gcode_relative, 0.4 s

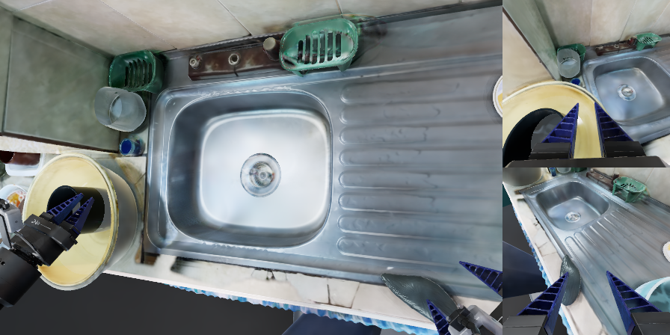R 186 -247 93, 42 61 -67, 82 -58 -1, 73. L 283 439 159, 77 -19 -60, -23 -97 1, 32. Camera 306 -202 696, 8 42 -90, 4 -91 -42

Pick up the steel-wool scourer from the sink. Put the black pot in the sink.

T1 G91 G1 X-27.8 Y-4.3 Z-20.3 A-2.8 B5.5 C2.1 S72.2
T2 G91 G1 X-24.4 Y27.3 Z1.8 A0.8 B3.1 C0.9 S31.8
